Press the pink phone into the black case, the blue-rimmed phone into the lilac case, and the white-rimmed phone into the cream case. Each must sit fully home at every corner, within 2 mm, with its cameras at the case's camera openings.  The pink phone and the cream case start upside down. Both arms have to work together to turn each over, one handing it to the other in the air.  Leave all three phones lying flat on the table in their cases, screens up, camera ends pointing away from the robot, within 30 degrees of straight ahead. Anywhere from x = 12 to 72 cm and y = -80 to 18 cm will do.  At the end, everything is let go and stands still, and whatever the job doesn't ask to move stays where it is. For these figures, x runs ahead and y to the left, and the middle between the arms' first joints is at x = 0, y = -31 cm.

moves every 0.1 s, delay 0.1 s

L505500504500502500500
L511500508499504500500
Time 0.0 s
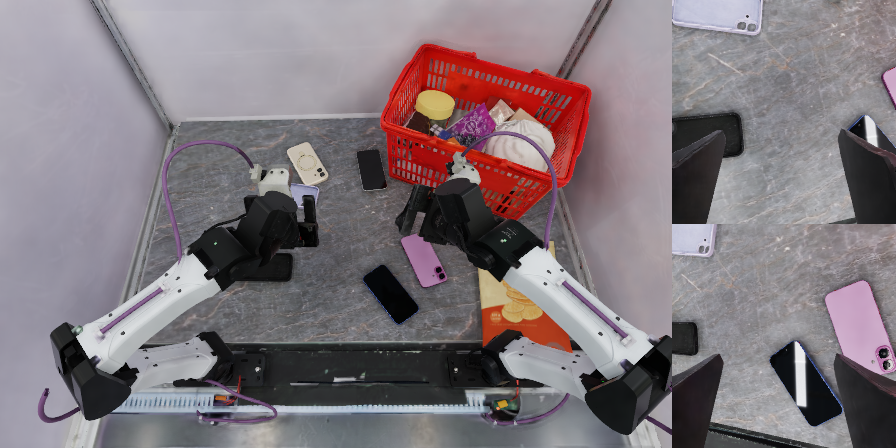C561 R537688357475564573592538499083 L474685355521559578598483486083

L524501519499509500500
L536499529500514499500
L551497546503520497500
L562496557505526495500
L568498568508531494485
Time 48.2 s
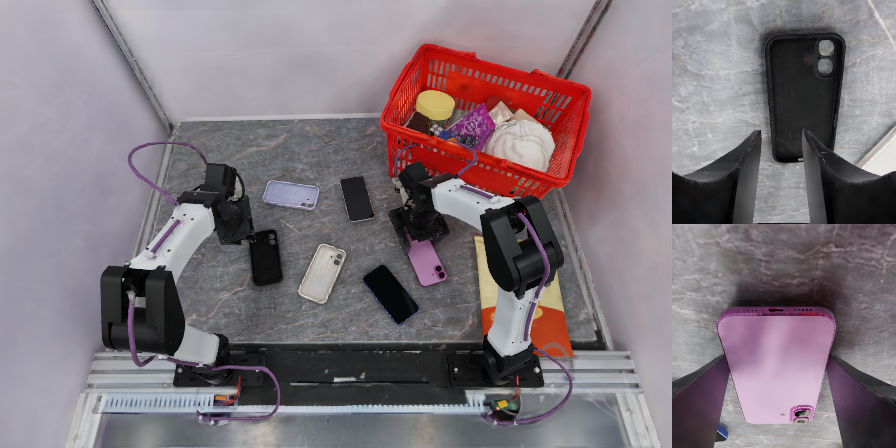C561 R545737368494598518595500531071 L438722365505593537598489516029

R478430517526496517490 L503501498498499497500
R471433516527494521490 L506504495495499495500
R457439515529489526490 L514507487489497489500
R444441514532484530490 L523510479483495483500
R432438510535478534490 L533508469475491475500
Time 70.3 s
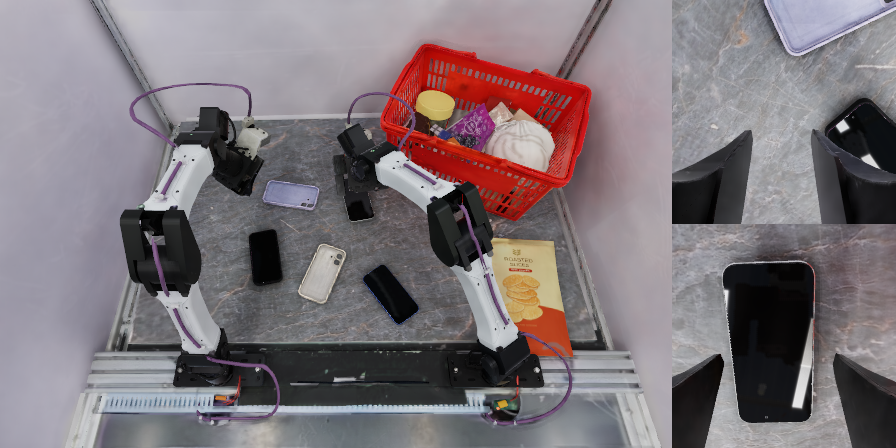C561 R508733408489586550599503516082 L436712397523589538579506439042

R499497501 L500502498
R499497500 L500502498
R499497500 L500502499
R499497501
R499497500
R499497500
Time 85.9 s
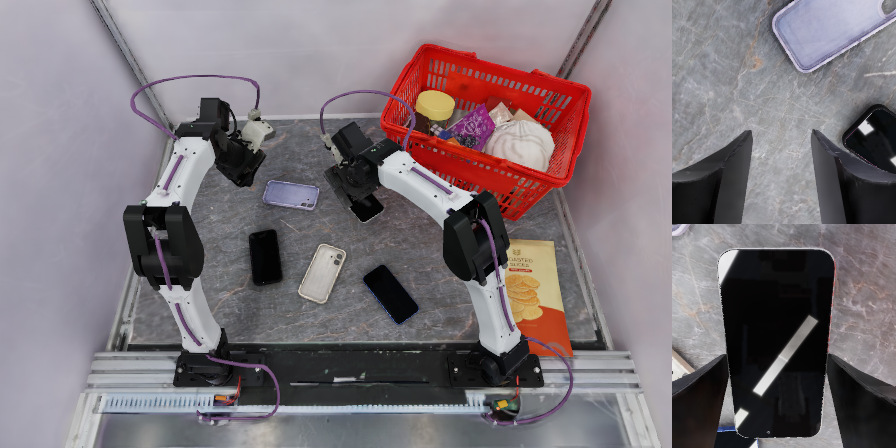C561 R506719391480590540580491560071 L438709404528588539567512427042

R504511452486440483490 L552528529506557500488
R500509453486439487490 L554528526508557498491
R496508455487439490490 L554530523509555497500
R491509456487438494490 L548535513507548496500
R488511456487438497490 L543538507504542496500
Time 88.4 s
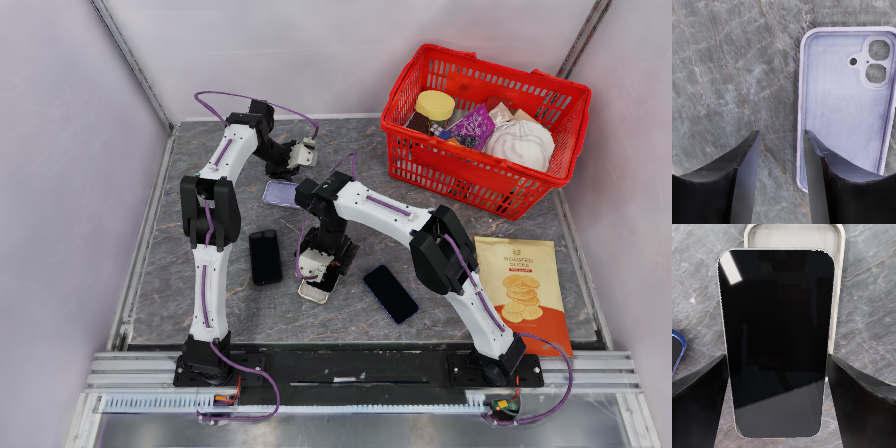C561 R488730349481590462408497538071 L465729418556582509482523404030

R504502493495500498490 L498498500
R502497497 L498498500
R502496499 L498498500
R501497500 L499498500
R501497501
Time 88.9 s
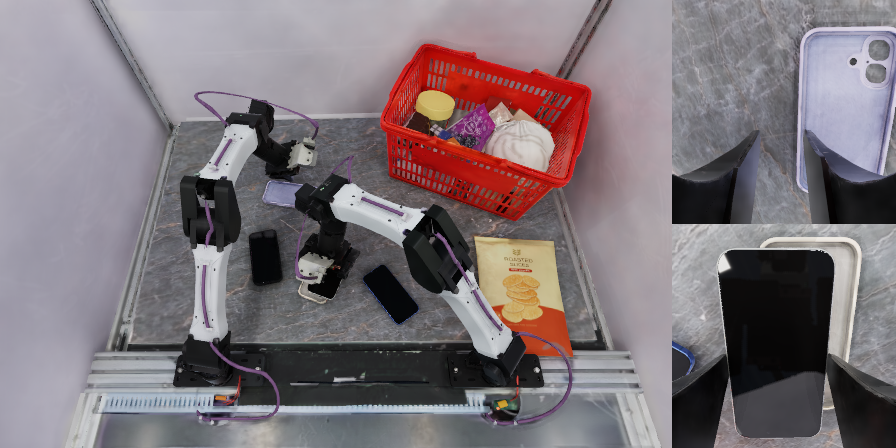C561 R488732346483588456408501538071 L465729418556582509482523404030

R500497502 L500498500
R500497502 L499498500
R500497502 L499498501
R500497502 L499497501
R500498501 L500497501
R500498501 L500497501
R500498501 L500497501
R500498501 L499497501
R501498501 L499497501
R500498501 L500497501
R500498501 L500497501
R500498501 L500497501
R500498501 L499498501
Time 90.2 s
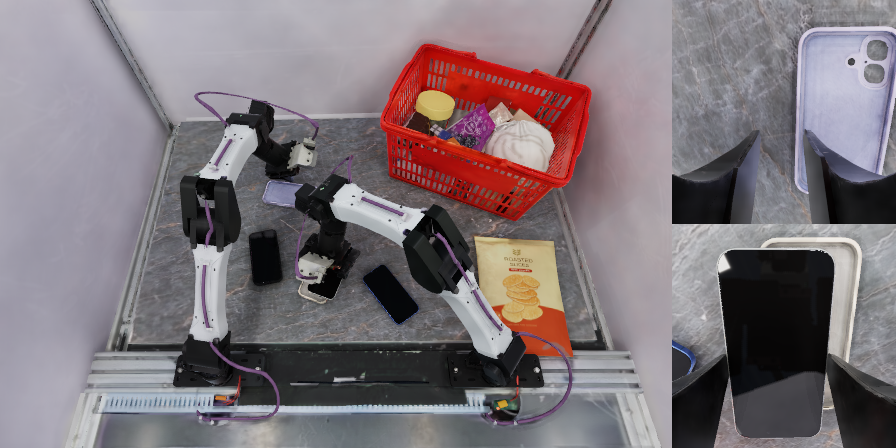C561 R488732346483588456408501538071 L465729418556582508482522404030

R500498501 L500498501
hold
hold
hold
hold
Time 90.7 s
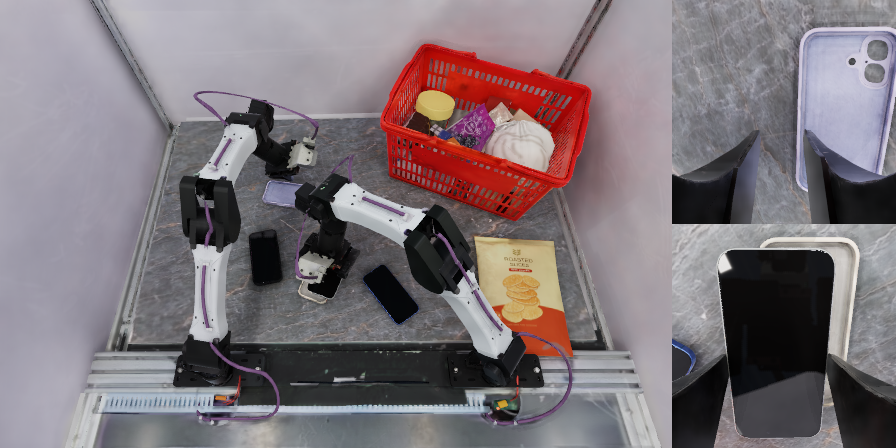C561 R488731346483588456407501538071 L465728418556582509482523404030

hold
R495503501
R489505502500500501490
R484508503
R482514501
R487522498498499498490
R493529496496500496490
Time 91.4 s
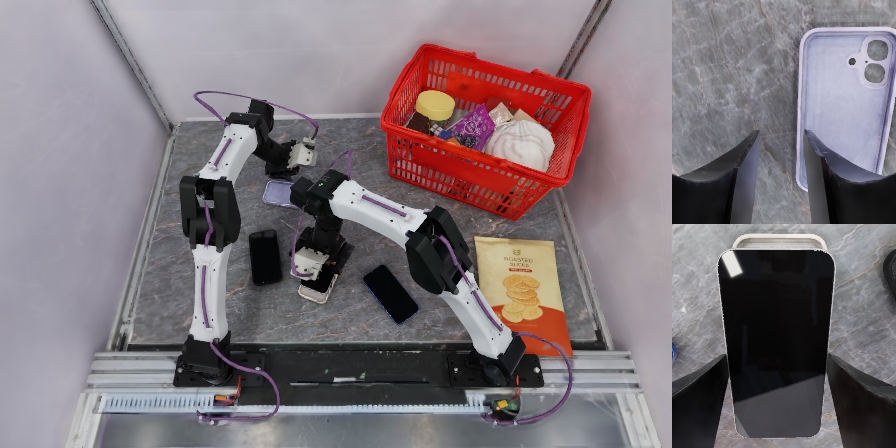C561 R484728349479589460408495538071 L465728418556582509482523404030

R498528495495500496490
R498523497496500497490
R498520498497500498490
R498519498497500498490
R498519498497500498490
R498519498497500498490
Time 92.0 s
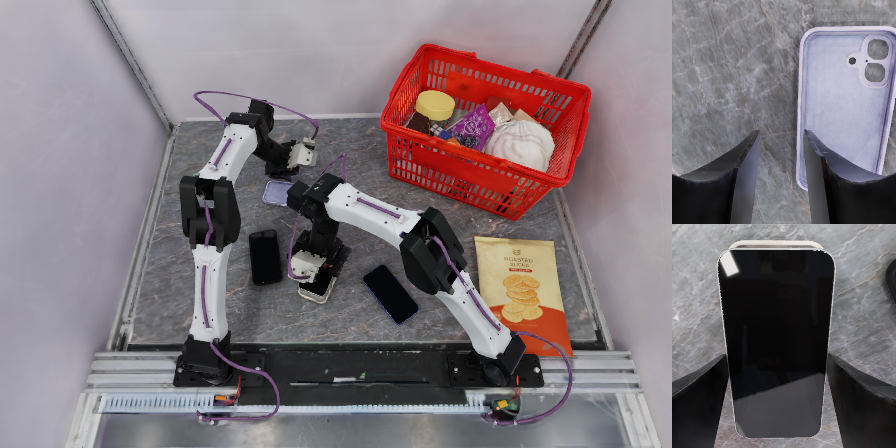C561 R483731348480589459407497537071 L465728418556582509482523404030

R498517498497500498490
R498512498
R498503499
R497496499
R498494499
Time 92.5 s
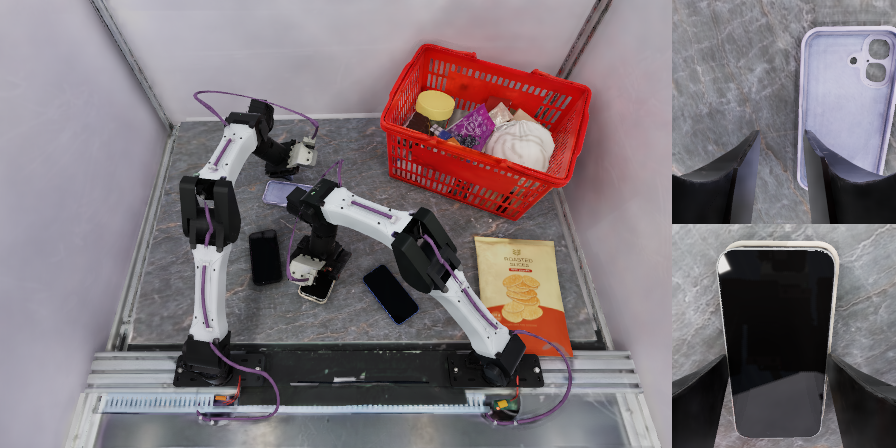C561 R483737348483588457407500537071 L465728418556582509482523404030

R499496499
R499496499
R500497499
R500497499
R501497499
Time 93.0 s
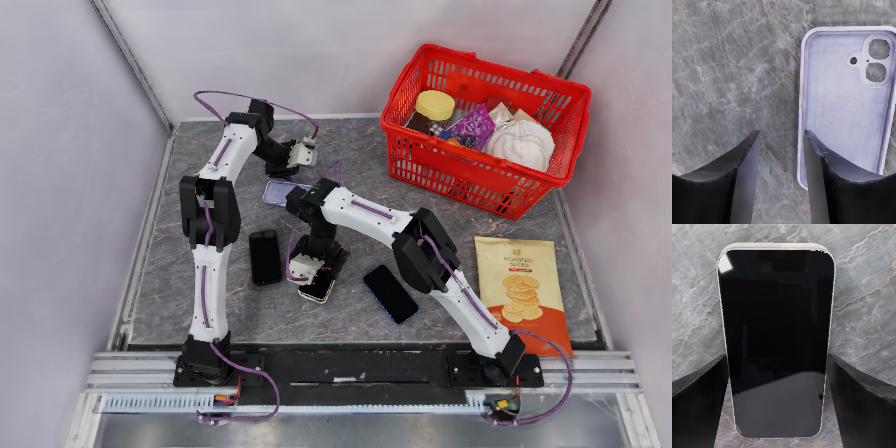C561 R483736348482588456407500537071 L465728418556582509482523404030

R501498499
R501498499
R501498500
R501498500
R501498500
R501498499
R501498500
R501498500
R501498500
R501498500500500500514
R501498500500500500512
R501498499500500500511
hold
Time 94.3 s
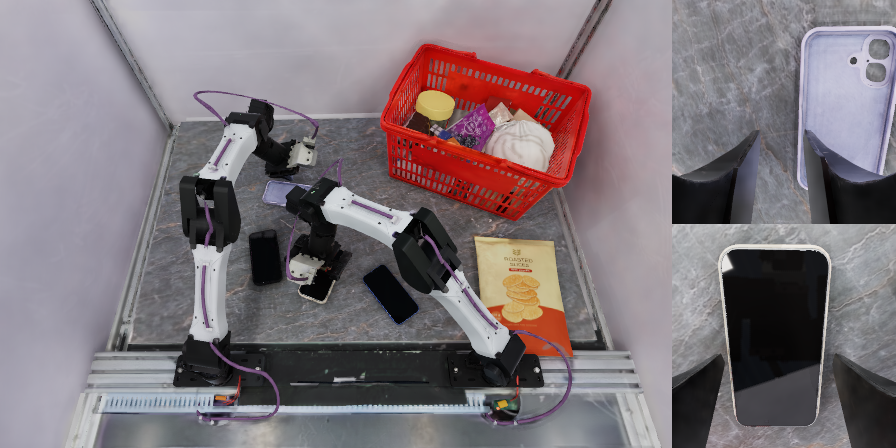C561 R482735347481588456407499537082 L465728418556582509482523404030

R502502500
R502505500
R502505499
R500496499501500501500
R499487499503500503500
R499487499503500504500
R496487501504500504500
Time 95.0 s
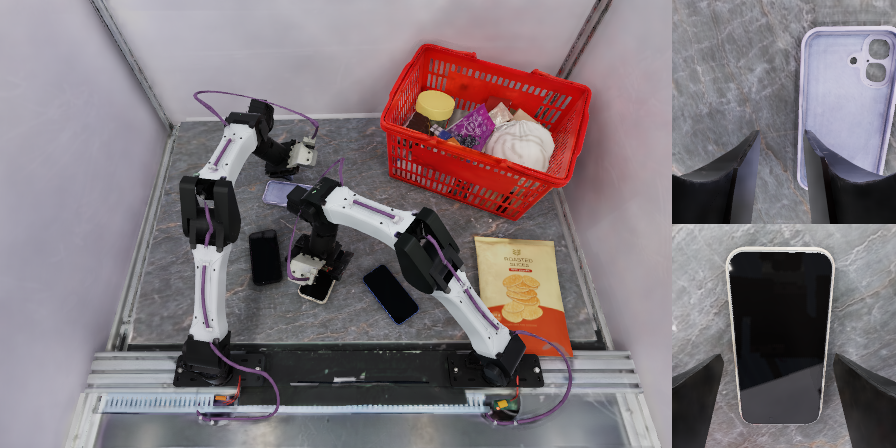C561 R483734347481588456407499537082 L465728418556582509482523404030

R494492503504500504460
R494499503503500502460
R495503503502500501470
R496502503
R496502503
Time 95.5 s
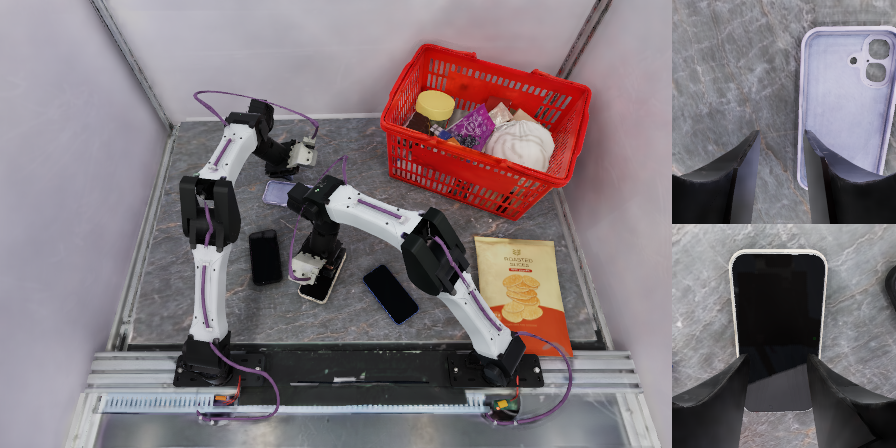C561 R483730347479588458407496537042 L465728418556582509482523404030

R498502503
R499502502
R501508501499500499500
R503515499498500497500
R504519498497500496500
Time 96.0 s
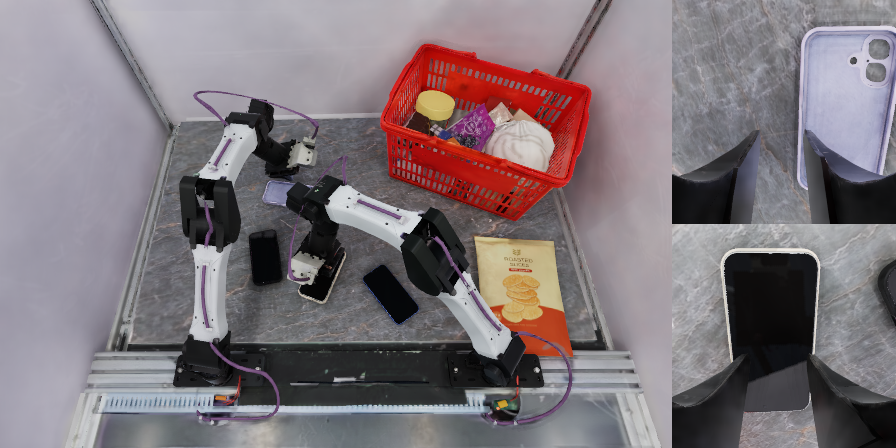C561 R482731347478589459407494537042 L465728418556582509482523404030

R505524497496500495500
R506529496495500493500
R508533496495500492500
R508530496495500493500
R507524496496500494500
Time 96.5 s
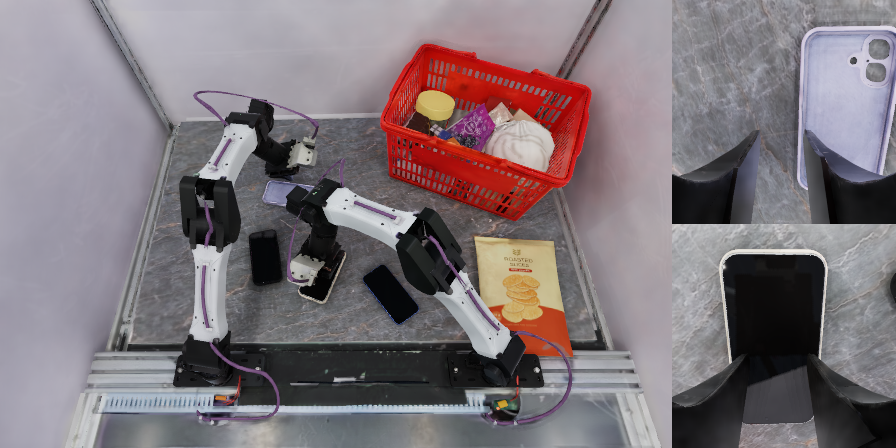C561 R482735347480588457407497538042 L465728418556582509482523404030

R506518497497500495500
R505516497497500496500
R505516497497500496500
R505516497497500496500
R505516497497500496500
R505516497497500496500
R505515498497500496500
R505514498498500496500
R505514498498500496500
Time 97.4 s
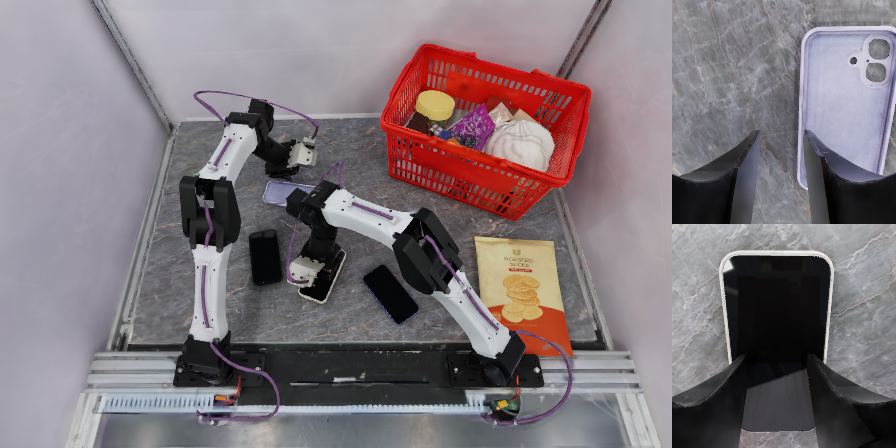C561 R482737347481588457407499538042 L465728418556582509482523404030

R505513498498500496500
R505513498498500496500
R505509498498500497500
R505509498499500497500
R505509498499500497500
R505509498499500497500
R505509498499500497500
R505509498499500497500
R505509498499500497500
R505509498499500497500
R505509498499500497500
R505509498499500497500
R504507498 L500507499499501501500
R504505499499500498500 L500514498498501502500
R503498500500500500500 L500521497496501502500
R501492501501500501500 L500528496495501502500
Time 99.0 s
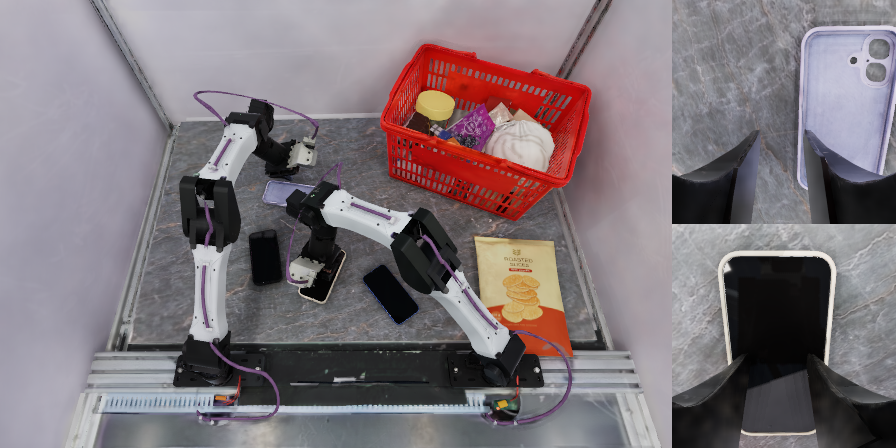C561 R482738346482588456407500538042 L465728419556582509482523404030

R499479502504500504500 L500533495494501502500
R498465504506500506500 L499533494493501502500
R502451510508504508500 L500529495494501502500
R506436516510507510500 L500526495495501502500
R519424527512515510500 L500521496496501502500
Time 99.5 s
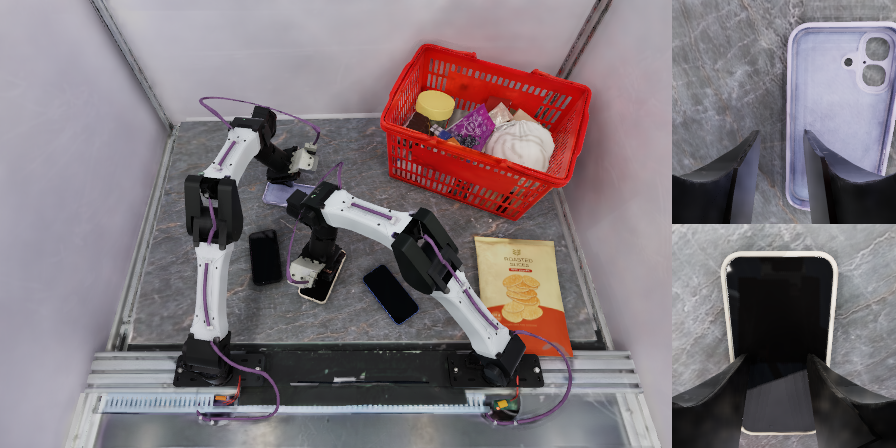C561 R483737346482588456408500538042 L465736417555583504482517403030

R529418536514522510500 L500517496497501501500
R550425544512532506500 L500514496
R563437548511540502500 L501513497
R573447544508545499500 L501513497
R577453540508548498500 L501513497
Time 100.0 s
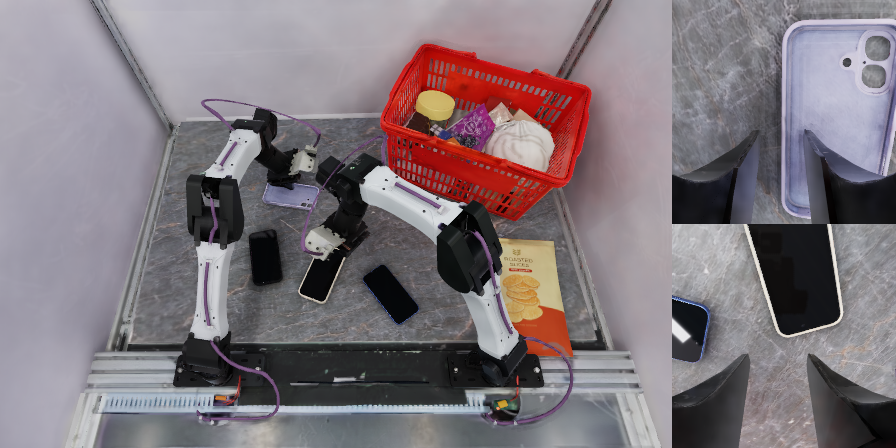C561 R499718357469591472424494564042 L464738417555584503481516403030

R580455531508550498500 L501513497498501501469
R582455526508552499500 L501513497498501501469
R584456518509554500500 L501512497498501501480
R584458513509556500500 L501510497
R584464504509557500500 L500510497
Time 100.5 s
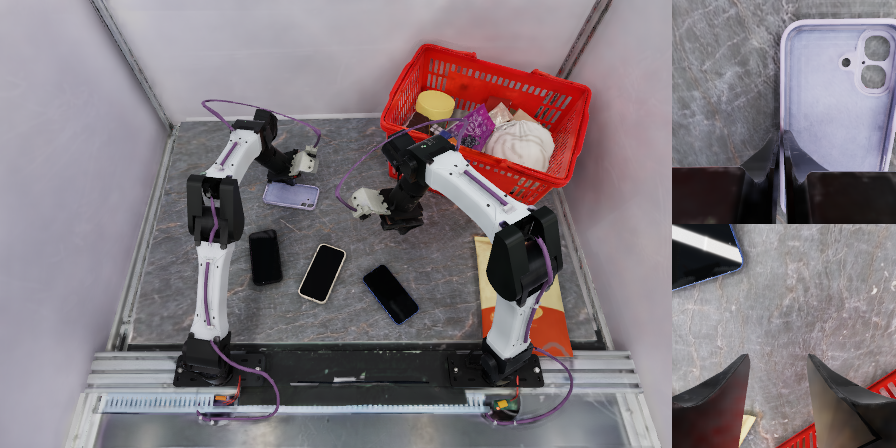C561 R531709366466594493475498597042 L464738417555584503481516403001

R582467499509558501500 L500510497
R578472491510559501500 L500509497
R576475487510559502500 L500509497
R570479482511559502500 L500509497
R567482479512560502500 L500509497
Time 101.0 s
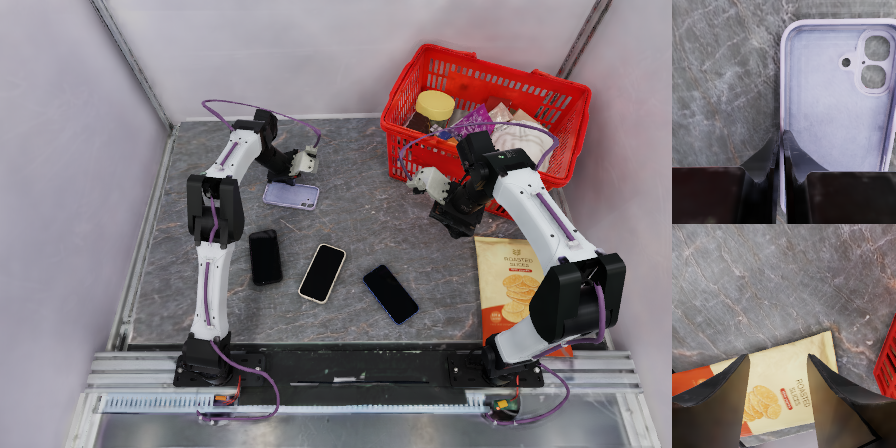C561 R562704361473595517545497589042 L464738417555584503481516403001

R561487476513560502500 L500509497
R558490474514560502500 L500509497
R553493473515560502500 L500509497
R550496473516560502500 L500509497
R544499474516558502500 L500509497
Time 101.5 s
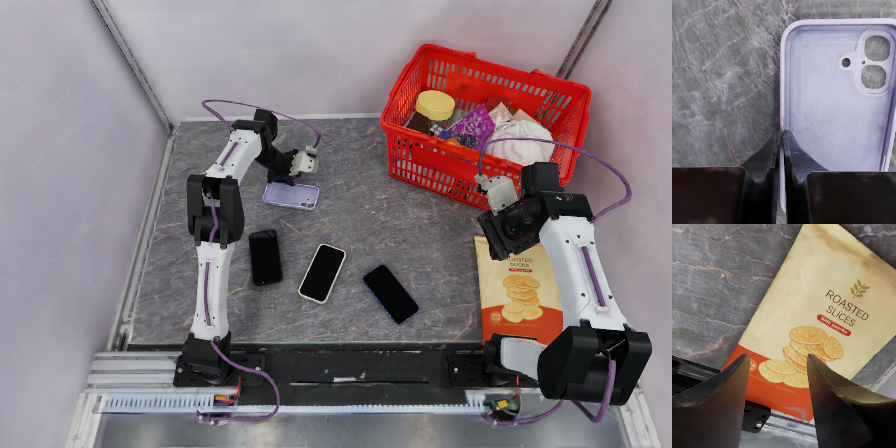C561 R585706346491594534593495536042 L464738417555584503481516403001

R541501474517557502500 L500509497
R534500480517550500500 L500509497
R530499485517544499500 L500509497
R523496493515533498500 L500509497
R520494499514525497500 L500509497
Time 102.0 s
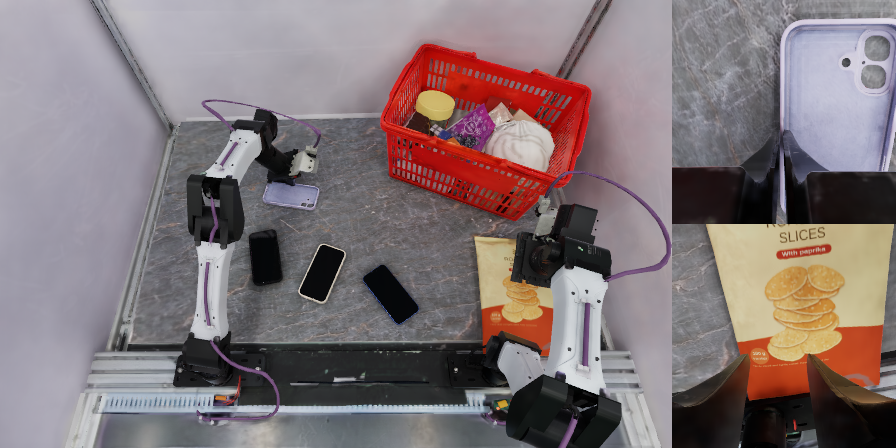C561 R596711332513590541596500471042 L464738417555584503481516403001

R516491504511516496500 L500509497
R513489508510510495500 L500509497
R511488509509506494500 L500509497
R511488509509504494500 L500509497
R511488509508503494500 L500509497
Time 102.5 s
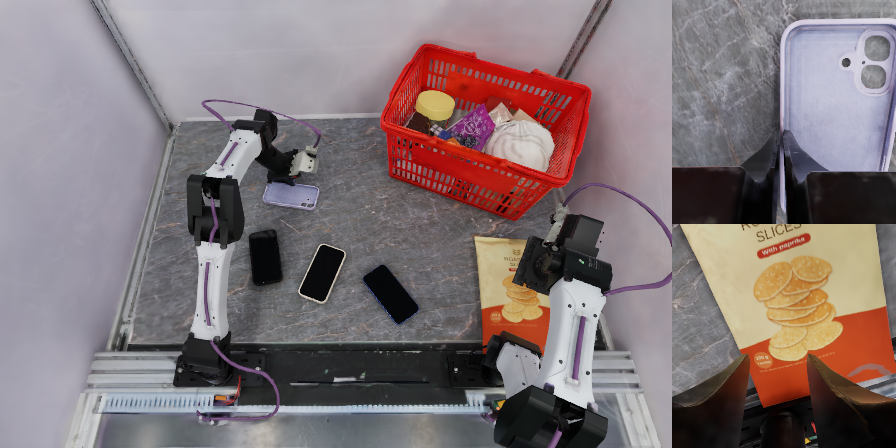C561 R598711331517589543591502459042 L464738417555584503481516403001

R510488509508503494500 L500509497
R509490508507502494500 L500508497
R507492506505502496500 L500509497
R504494503504501497500 L500509497
R502498501 L500509497
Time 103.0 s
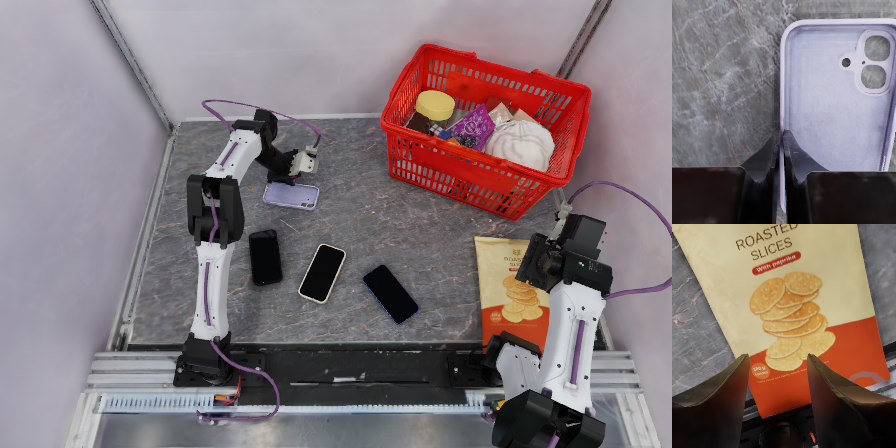C561 R600709333522585547591500458042 L464738417555584503481516403001

L500509497
L500509497
L500509497
L500509497
L500509497
L500509497
L500509497
L500509497
L500506498
L500504498
L501496500501501500499
L501489501503501500499
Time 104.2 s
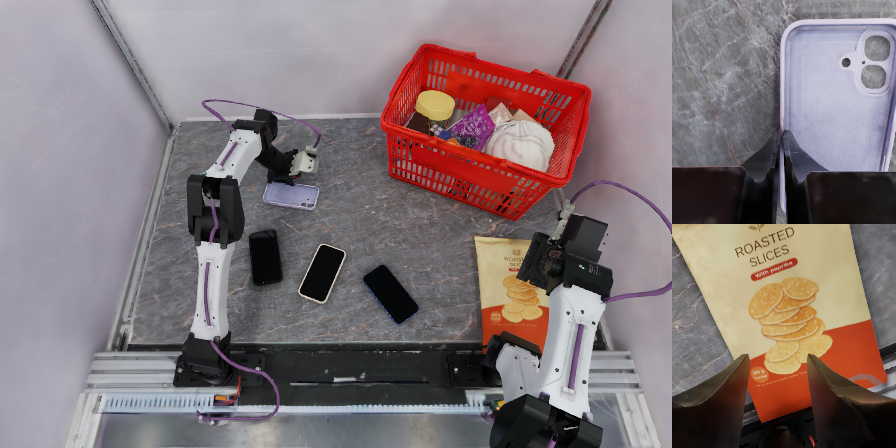C561 R600708333523584549590500457042 L464738417555584503481515403001

L502474504506501499499
L502459505509500499499
L509447503510497500499
L516435500511494501499
L531430492508487504499
L543428486505480505499
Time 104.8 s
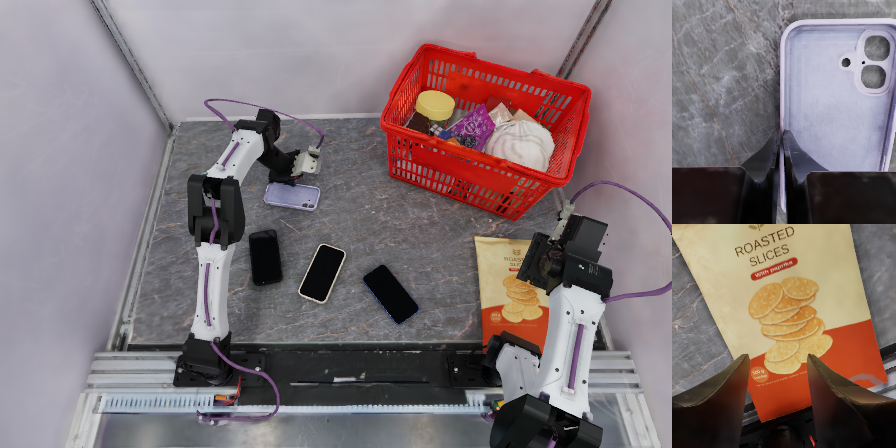C561 R600708333523584549590500457042 L468736415551586504483515403001

L555436476502469506499
L560449466498460507499
L562460458497451506499
L562462458499446505499
L560460458504442501499
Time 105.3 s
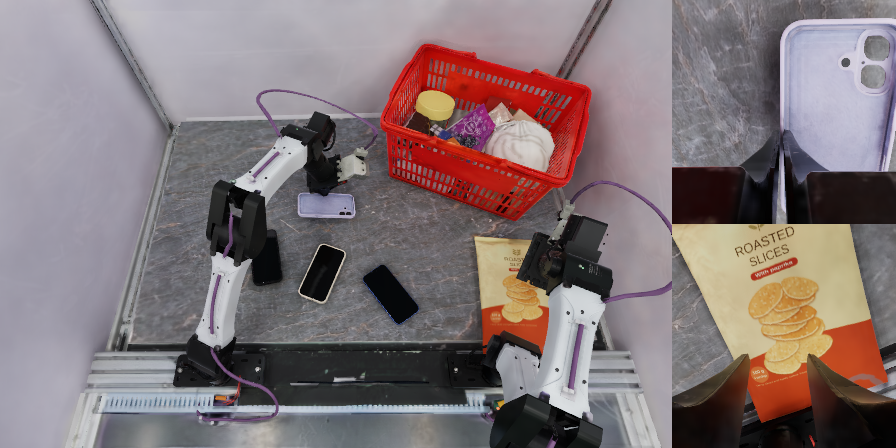C561 R600708333523584549590500457042 L491730400536593509508506401001

L559455460509440497499
L560453464513439490499
L564451469516438484499
L570453477517438477499
L573456483518438471499
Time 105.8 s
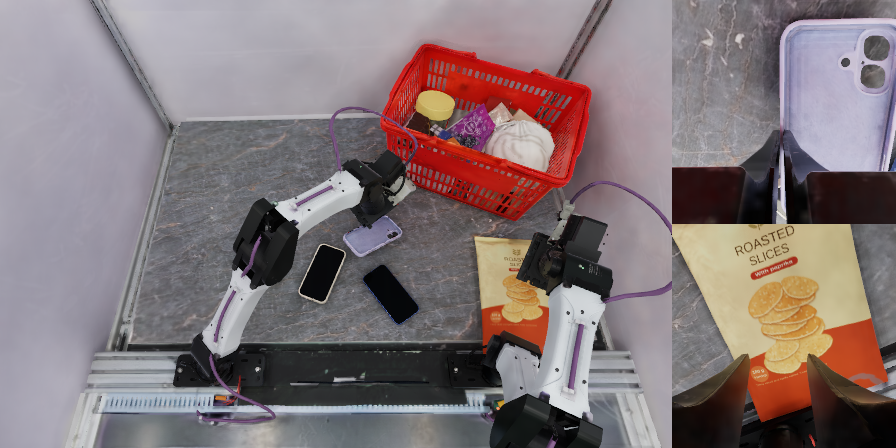C561 R600708333523584549590500457042 L516731377518595526560510421001

L570464491517443469499
L567472499516448468499
L554482508513457473499
L541489512510465478499
L525487515508475484499
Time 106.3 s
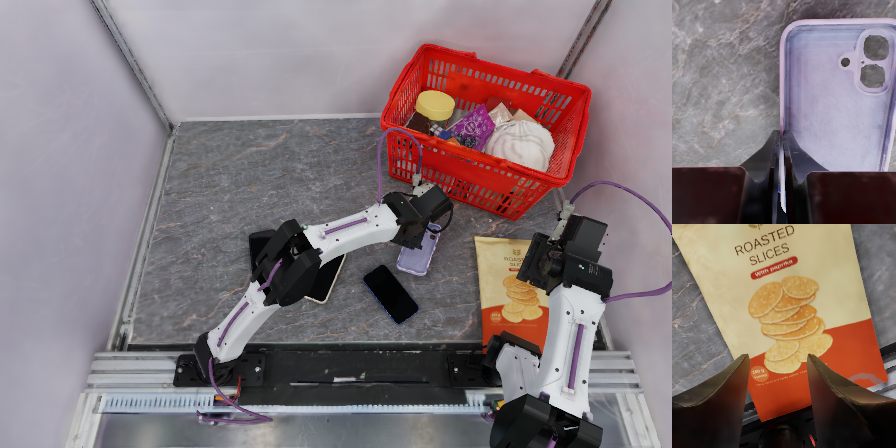C561 R600708333523584549590500457042 L538732366517587547593502463001

L515481517508483487499
L512472517508489488499
L512467517508492489499
L511467516508494490499
L509468515507495491499
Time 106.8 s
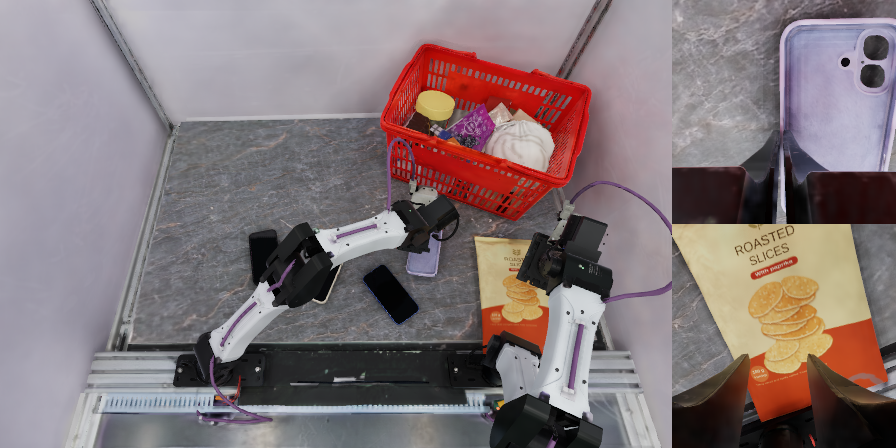C561 R600708333523584549590500457042 L541737367514586550597498476001

L509468515507496491499
L509468515507496491499
L508479513506496494499
L505491510504497497499
L502500506
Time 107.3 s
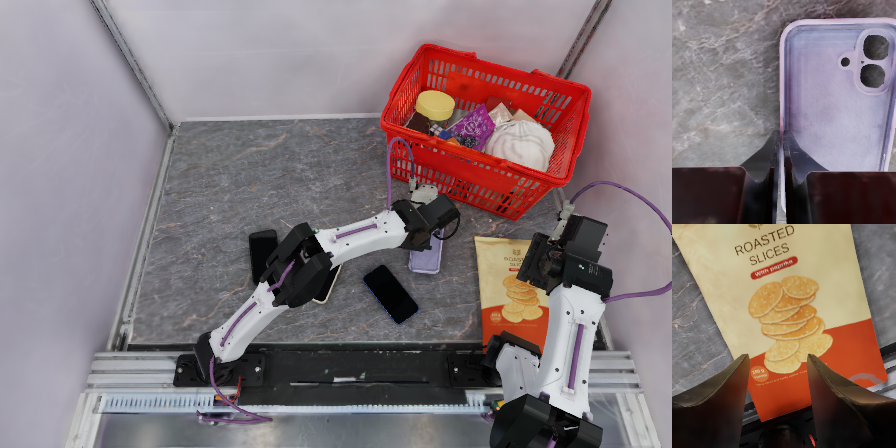C561 R600708333523584549590500457042 L543734369515583553598496479001

L498511503500499502499
L496517501499499503499
L494522500498500505499
L494519500498500504499
L495514500498500503499
